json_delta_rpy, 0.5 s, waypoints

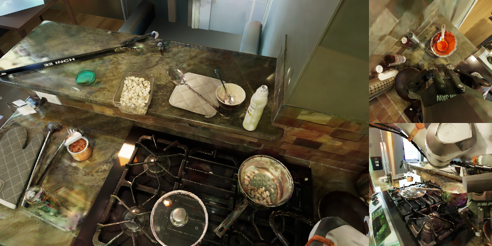R 409 -473 148, -9 -33 -94, -75 64 -15, 23. Camera 219 2 896, 57 17 -80, 30 -95 1

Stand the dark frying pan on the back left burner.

{"arm": {"position": {"x": 97.1, "y": 73.0, "z": -27.4}, "rotation": {"roll": 1.9, "pitch": -23.8, "yaw": 5.2}, "grip": 0.40}}
